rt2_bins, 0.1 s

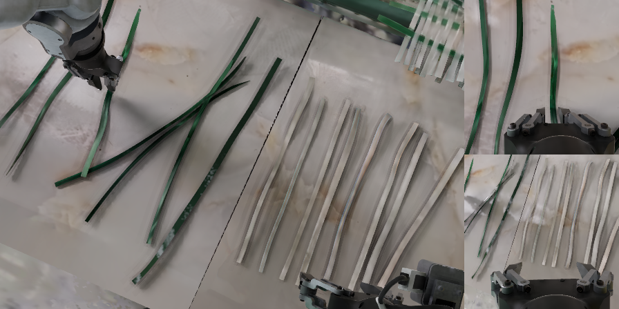R 282 -128 157, 29 34 -90, 23 -93 -28, 89. L 467 322 20, 0 0 -100, 11 -99 0, 22. Camera 173 -28 956, 27 11 -96, 37 -93 0

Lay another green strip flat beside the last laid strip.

0 128 128 128 128 128 128 2 128 129 127 128 128 128 193
